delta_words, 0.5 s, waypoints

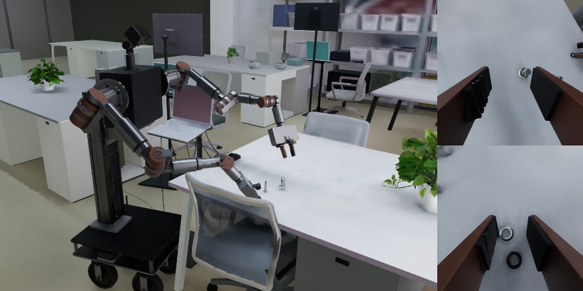R 186 847 1584, 63 77 11, 18 -1 -98, 32. L 352 702 1792, 24 87 -44, -88 0 -48, 44. Camera 875, 0 34 94, 100 0 0

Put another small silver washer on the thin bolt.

R right 5 up 1 away 5 tipaway 1 tipright 1 close 1 L right 0 close 1
